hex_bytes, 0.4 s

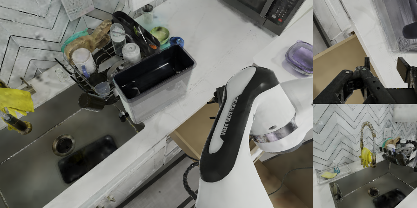R 187 640 299, -41 86 31, -16 -40 90, 46. Camera 1118, 0 89 45, 100 0 0

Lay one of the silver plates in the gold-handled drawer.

A9DAFF7D48287238AA794
